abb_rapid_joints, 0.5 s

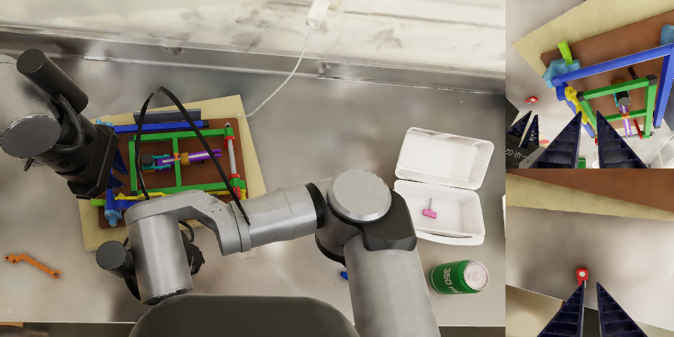R joints -83 -18 77 -107 -73 89 -5, 205 50 55, 2 1 -100, 37 -93 0, 18. L joints -54 60 -35 -105 87 90 -43, 366 150 139, -1 -26 -96, 99 -13 2, 21. Camera 142 10 878, 32 -13 -94, 1 -99 14
T_ROB_R: MoveAbsJ [-83.3,-17.9,77.0,-107.3,-72.7,88.8,-4.5], vmax, fine, tool0;
T_ROB_R: g_MoveTo 17.9;
T_ROB_L: MoveAbsJ [-54.3,59.8,-34.7,-104.8,87.2,89.8,-43.4], vmax, fine, tool0;
T_ROB_L: g_MoveTo 20.5;

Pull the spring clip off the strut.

T_ROB_R: MoveAbsJ [-85.5,-14.6,79.6,-105.5,-73.7,86.8,-3.1], vmax, fine, tool0;
T_ROB_R: g_MoveTo 17.6;
T_ROB_L: MoveAbsJ [-44.4,69.7,-30.9,-112.9,89.8,87.1,-35.9], vmax, fine, tool0;
T_ROB_L: g_MoveTo 20.7;
